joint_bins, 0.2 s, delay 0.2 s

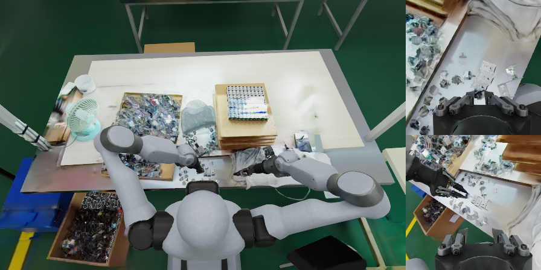R joints -71 -40 11 127 116 -20 -34, 312 -188 177, 16 63 -76, 50 -71 -49, 46. L joints 119 70 -69 -116 -121 27 -10, 375 -3 68, 10 -29 -95, -88 -47 4, 19. Camera -135 -1 1319, 52 -1 -86, -3 -100 -1

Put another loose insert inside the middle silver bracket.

128 128 128 128 128 128 128 131 124 142 122 128 95 129 111 0
